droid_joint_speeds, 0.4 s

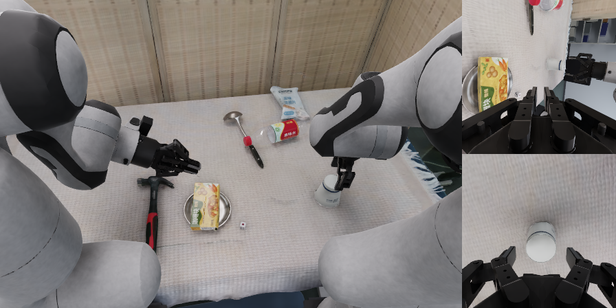R joints -5 -11 -2 -164 -1 153 46, 358 -295 112, 1 0 -100, -99 12 -1, 74. L joints 5 -4 2 -156 -70 113 11, 356 103 167, 0 -87 -49, 7 -49 87, 12. Camera -184 25 835, 66 -3 -75, -3 -100 1

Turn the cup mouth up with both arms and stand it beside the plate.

[0.00, 0.00, 0.00, 0.00, 0.00, 0.00, 0.00, 0.13, -0.01, 0.28, -0.03, 0.06, -0.31, -0.43, 0.29, 0.86]
